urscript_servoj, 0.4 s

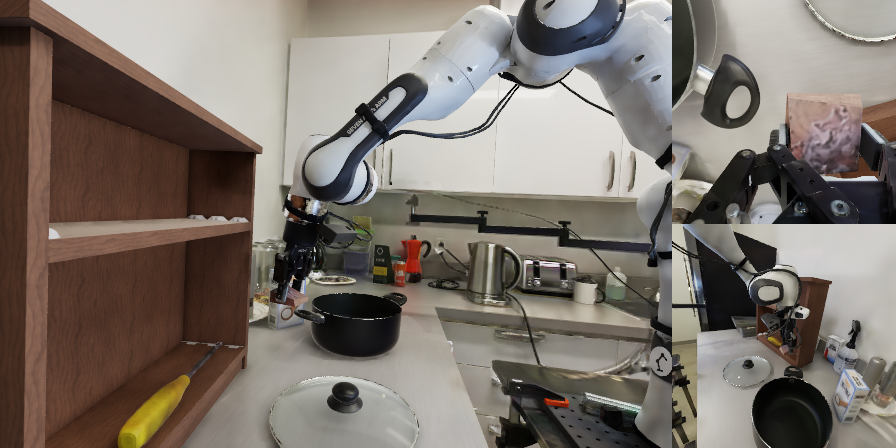R joints -7 26 -5 -110 6 146 -6, 652 -133 166, 16 0 -99, 17 99 2, 60. Camera 424 530 354, 19 -98 -4, -98 -20 5
servoj([-0.1280, 0.4610, -0.0901, -1.9240, 0.0971, 2.5410, -0.1039])
rq_move(80)

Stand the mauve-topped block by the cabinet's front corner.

servoj([-0.1249, 0.6276, -0.0493, -1.7802, 0.0706, 2.5502, -0.2073])
rq_move(199)
